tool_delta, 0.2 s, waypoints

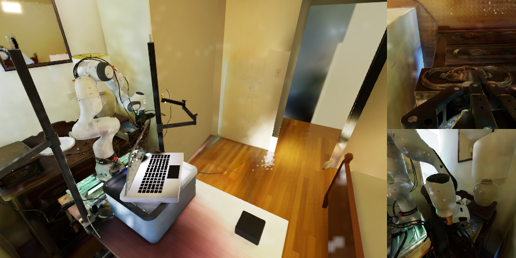R -475 753 1397, -17 98 10, -56 -1 -83, 0. Camera 856, 0 47 88, 100 0 0

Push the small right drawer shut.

R529501524501500499499
